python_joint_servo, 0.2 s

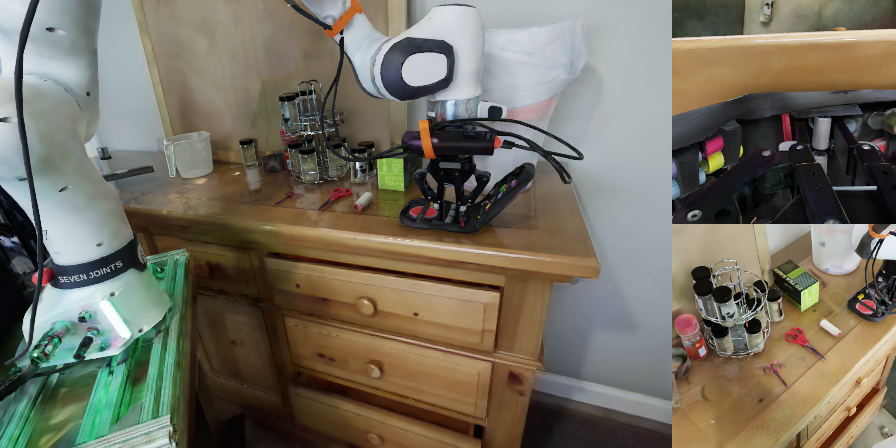R joints -2 25 -4 -115 0 142 -50, 603 -61 23, 0 -1 -100, -71 71 -1, 24. Camera 219 -593 335, 25 86 -44, 94 -33 -10
arm.servo_j([-0.034, 0.443, -0.065, -2.015, 0.006, 2.473, -0.875])
arm.gripper.move(0.024)

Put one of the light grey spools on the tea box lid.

arm.servo_j([-0.037, 0.449, -0.061, -2.021, 0.017, 2.484, -0.875])
